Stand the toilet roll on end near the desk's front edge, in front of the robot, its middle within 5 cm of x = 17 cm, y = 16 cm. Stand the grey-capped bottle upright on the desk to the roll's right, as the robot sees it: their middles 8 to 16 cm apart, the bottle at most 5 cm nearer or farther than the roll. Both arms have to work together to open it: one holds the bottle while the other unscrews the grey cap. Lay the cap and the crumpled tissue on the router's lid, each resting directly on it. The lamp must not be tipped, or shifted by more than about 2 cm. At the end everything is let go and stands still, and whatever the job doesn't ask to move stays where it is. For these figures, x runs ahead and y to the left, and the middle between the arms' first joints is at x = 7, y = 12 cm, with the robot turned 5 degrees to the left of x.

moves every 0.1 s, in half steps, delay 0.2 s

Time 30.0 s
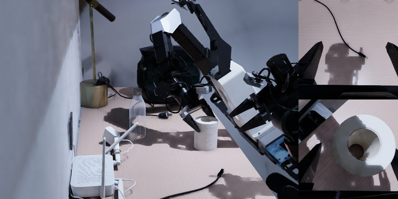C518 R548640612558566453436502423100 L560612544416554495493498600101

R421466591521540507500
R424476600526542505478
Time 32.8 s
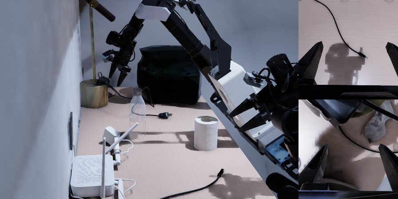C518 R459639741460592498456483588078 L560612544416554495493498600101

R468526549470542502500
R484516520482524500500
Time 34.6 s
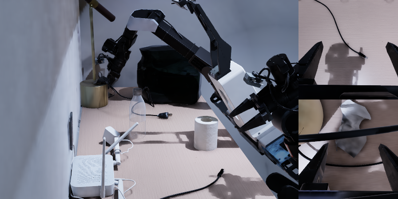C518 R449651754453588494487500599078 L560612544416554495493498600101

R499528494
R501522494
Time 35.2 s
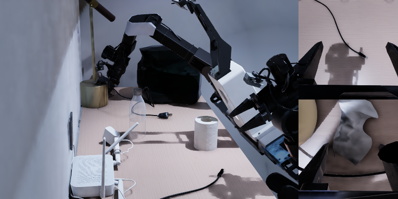C518 R449658754453588494487500599072 L560612544416554495493498600101

R501506494500500498460
R501504494500500500460
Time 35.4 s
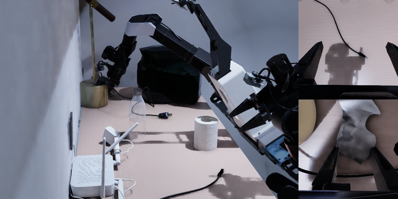C518 R449658754453588494487500599045 L560612544416554495493498600101

R501504494500500500460
R500504496500500500460
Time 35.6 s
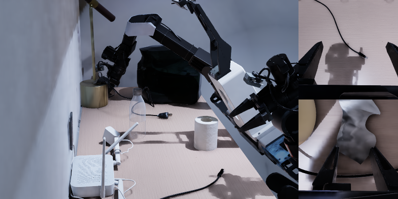C518 R449658754453588494487500599045 L560612544416554495493498600101

R500502498
hold
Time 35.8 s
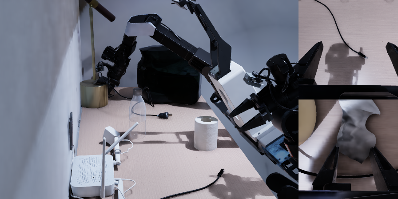C518 R449659754453588494487500599045 L560612544416554495493498600101

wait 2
R502480498 L495498505500506498479
R506458501 L491496511499512494479
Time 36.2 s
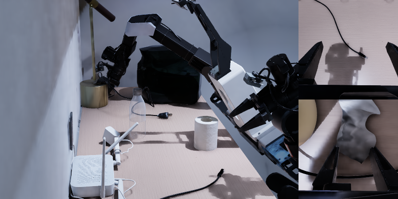C518 R449659754453588494487500599045 L560612544416554495493498600101

R524440501511500491490 L484494518497520490488
R538428502522500484490 L475486521497524490500
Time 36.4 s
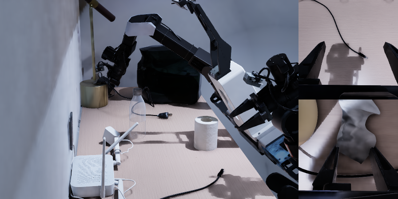C518 R450658753454589494487501599045 L560612544416554496495499600087

R565428492538500470490 L461478526499530494500
R589432480549500459490 L448470528498536498500
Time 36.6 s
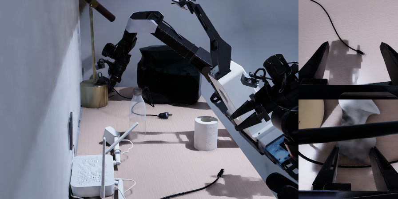C518 R453653752458591497487497599045 L559614546419559502502500600081

R591436448539490456490 L444472532498538498500
R577438424525482459490 L444478534498540496500
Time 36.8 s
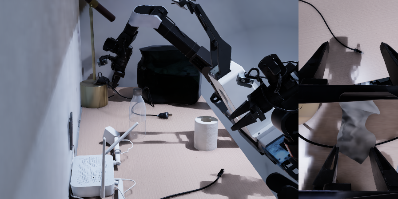C518 R460647753470595513487483598045 L557614549422561510513501599081

R561446410514476469490 L441482525496534498500
R550452399502470480490 L438484527498536498500
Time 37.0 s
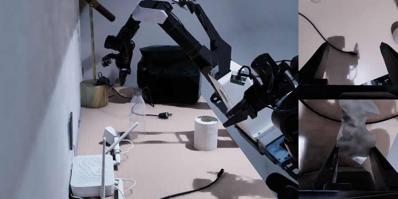C518 R471640746488596526477472593044 L553614554426563523531501595081

R543460390495466489490 L438486531500538498500
R539464390491464493490 L434488529500538498500
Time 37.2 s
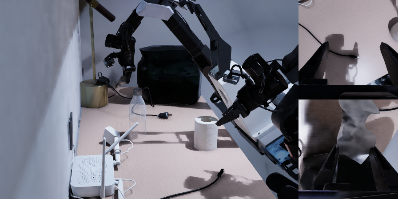C518 R476635736493596526466473590044 L550614556431565531542501591081

R538468386486462496490 L432490528500538500500
R538470386484462498490 L431494526500536500500
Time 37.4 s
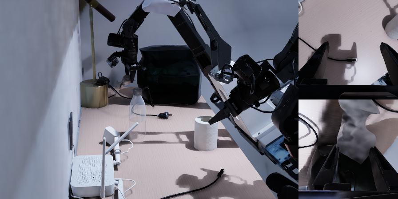C518 R480632726493597523455477586044 L547615560437566541555500584081

R538470386482462500490 L432496528502538502500
R538472386480460502490 L432498528502538502500
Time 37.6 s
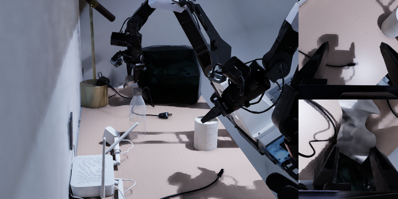C518 R483630718492598518446480582044 L544615562442567546562500578081

R540474386478460501490 L432502526502536502500
R542474384478458501490 L430502528502538502500
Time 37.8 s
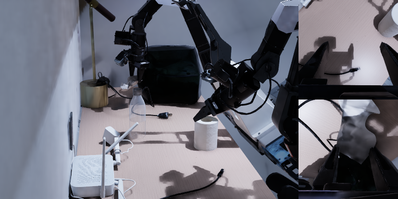C518 R486628706490599511436485576044 L540616565449567554573500569081

R542476384476458501490 L430504530502538502500
R542480384474458501490 L430504530504536504500
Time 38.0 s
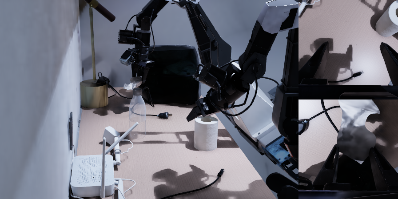C518 R491625693489599500424491565044 L536617569459567562583499556081

R544482384474458501490 L434504527504532504500
R544484384474458501490 L439504523504528504500
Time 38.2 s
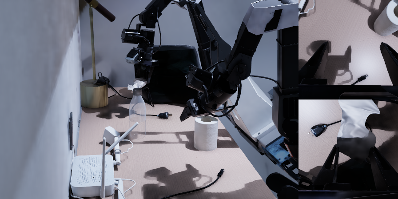C518 R494623684489599492418495557044 L533618571465567566588499547081

R544484382474458501490 L446500518503522506500
R544486382474458501490 L452498513503516506500
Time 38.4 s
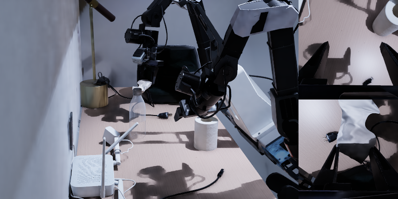C518 R498622673491598483411500545044 L530620573473566570593498537081

R544492380476458501490 L461494508501508506500
R542494382478460501490 L466490502501502508500
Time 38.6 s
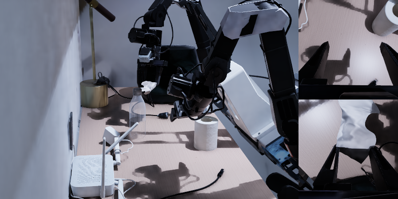C518 R502620662493596473405502532044 L528621575479566572595497530081

R540498382478462501490 L468486500501500510500
R536500379478466501490 L468484498501500510500
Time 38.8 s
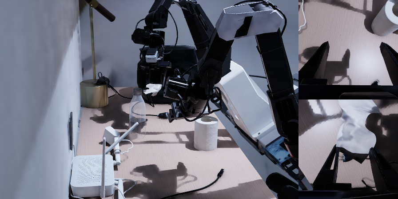C518 R507619651497594465402504519044 L527621575481566573596496528081

R536506379479466504490 L468484498501500510500
R536510379479466504490 L468484498501498510500
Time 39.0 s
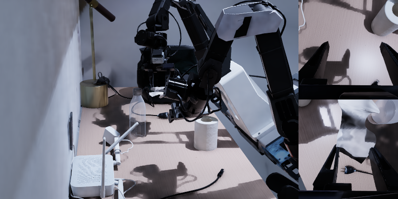C518 R511619637502590456400504504044 L527622576482565573596496528081

R532518381480468502490 L478488499499498508500
R526526380478470501490 L488492501
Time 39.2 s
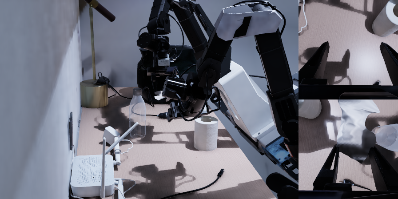C518 R514620629505588452400503495044 L525621575481565573596497528081

R513542387476474499490 L492494499
R506556396476474497490 L496498500
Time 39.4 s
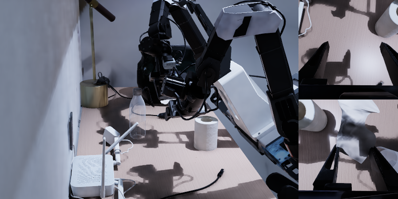C518 R517622615511583445402500481044 L524620575479565573596499528081

R497554423482482496490
R488548446486490496490
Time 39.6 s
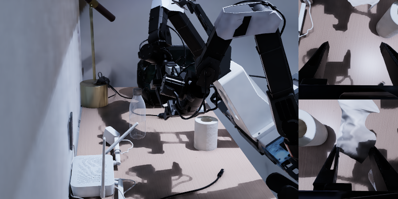C518 R519625606516578440404499473044 L523620575479565573596500528081

R487526474492496499490
R485510490
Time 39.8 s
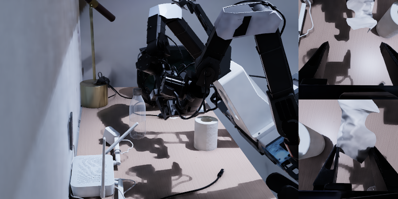C518 R520630599522574437406500466044 L523620575479565573596500528081

R490500499
R492500501
